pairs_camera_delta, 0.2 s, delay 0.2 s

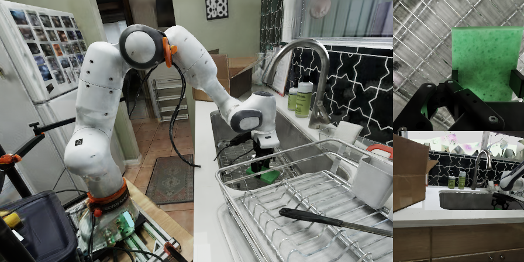R 280 174 820, 13 89 44, 71 -40 59, 64. Camera 683, -11 -89 -44

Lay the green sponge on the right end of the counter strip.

position x=-78 y=-57 z=-63 rotation rx=+1.3 ry=+11.7 rz=+7.0 grip=-40
